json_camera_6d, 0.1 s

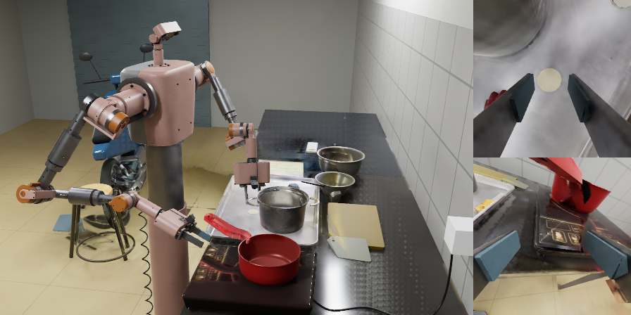R -110 274 1559, 86 46 -20, -25 5 -97, 78. L 66 177 1908, 3 100 9, -98 5 -17, 41. Camera 874, 0 -94 -34
{"right": {"position": [-0.110, 0.274, 1.559], "rotation": [0.436, -0.886, -0.157, -0.251, 0.048, -0.967], "gripper": 0.078}, "left": {"position": [0.066, 0.177, 1.908], "rotation": [0.175, 0.087, -0.981, -0.984, 0.047, -0.171], "gripper": 0.041}}

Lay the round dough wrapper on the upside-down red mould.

{"right": {"position": [-0.110, 0.274, 1.559], "rotation": [0.436, -0.886, -0.157, -0.251, 0.048, -0.967], "gripper": 0.077}, "left": {"position": [0.063, 0.178, 1.904], "rotation": [0.171, 0.100, -0.980, -0.984, 0.059, -0.166], "gripper": 0.041}}
